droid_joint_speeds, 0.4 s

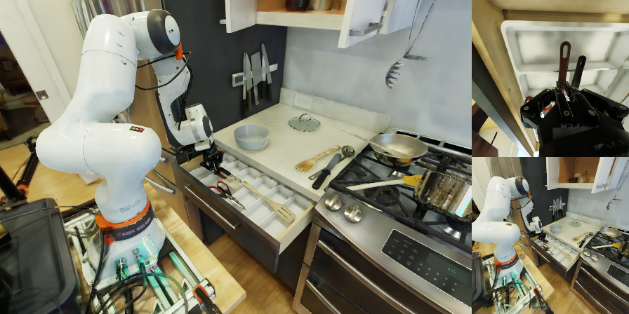R joints 45 42 -14 -127 -21 167 143, 448 237 -87, 11 -20 -97, 99 5 10, 18. Camera -47 -517 627, 52 63 -58, 76 -65 -3

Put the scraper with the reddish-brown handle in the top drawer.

[0.00, 0.00, 0.00, 0.00, 0.00, 0.00, -0.01, 0.62]
